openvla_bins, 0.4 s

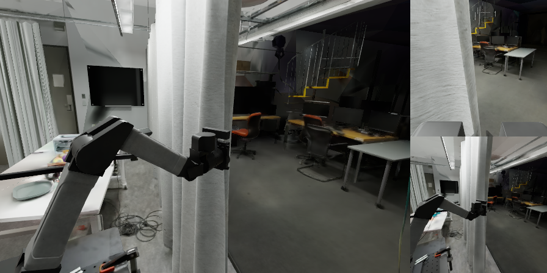R 85 94 782, 51 -18 84, 86 17 -49, 8. Camera 534, 3 -97 -25

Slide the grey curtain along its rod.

140 137 93 128 128 128 0
